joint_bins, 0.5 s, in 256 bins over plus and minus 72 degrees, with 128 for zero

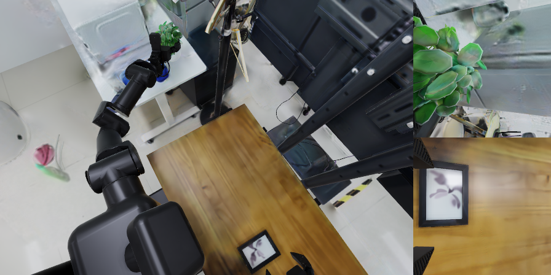R joints -2 -110 25 -126 -43 10 47, 324 -291 108, 0 42 -91, 100 0 0, 108. L joints 3 52 31 -71 55 21 23, 434 870 141, 53 77 -36, 82 -57 0, 93. Camera 178 8 1012, 17 29 -94, 87 -50 0

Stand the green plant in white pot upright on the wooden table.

128 128 128 128 128 128 128 255 140 124 136 113 131 132 131 157
